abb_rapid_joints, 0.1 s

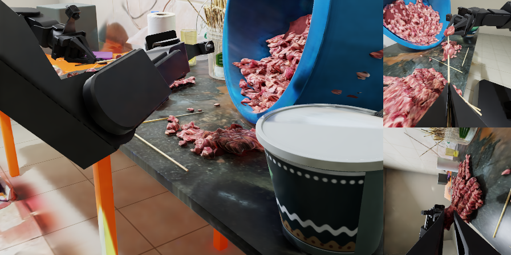R joints -42 9 47 -67 -112 -5 33, 552 88 174, 35 92 -16, 10 -21 -97, 16. L joints 27 -46 -22 65 37 -69 -6, 466 285 136, 39 -85 -35, -91 -42 0, 3. Camera 69 -748 389, 52 76 -38, 82 -57 0
T_ROB_R: MoveAbsJ [-42.0,9.3,47.4,-67.1,-111.7,-5.2,33.5], vmax, fine, tool0;
T_ROB_R: g_MoveTo 16.4;
T_ROB_L: MoveAbsJ [27.2,-46.4,-21.8,64.7,37.2,-68.7,-6.3], vmax, fine, tool0;
T_ROB_L: g_MoveTo 2.5;

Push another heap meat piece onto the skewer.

T_ROB_R: MoveAbsJ [-41.6,8.5,47.4,-67.0,-112.0,-5.9,33.0], vmax, fine, tool0;
T_ROB_R: g_MoveTo 1.5;
T_ROB_L: g_MoveTo 0.0;
